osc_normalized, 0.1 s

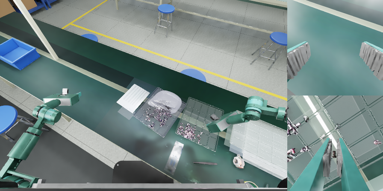R 379 -415 36, 24 15 -96, 49 -87 -1, 8. L 563 455 104, 76 -2 -65, -1 -100 2, 80. Base. Camera 61 -2 842, 56 0 -83, 0 -100 0

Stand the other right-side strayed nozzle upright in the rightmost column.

[0.045, -0.057, 0.033, 0.050, -0.157, -0.181, 0.91, 0.000, 0.000, 0.000, 0.000, 0.000, 0.000, -1.00, 0.000, 0.000, 0.000]
